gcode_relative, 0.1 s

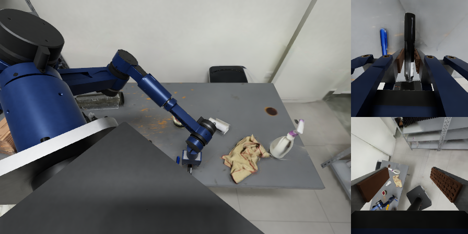R 254 -503 769, 59 2 -81, -51 -76 -39, 75. L 309 210 46, 16 11 -98, 56 -83 0, 20. Base. Head 40 51. Camera 6 39 871, 47 41 -78, 65 -76 -1

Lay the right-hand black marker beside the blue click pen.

T2 G91 G1 X-17.7 Y23.0 Z0.8 A0.1 B0.0 C-0.2 S0.0
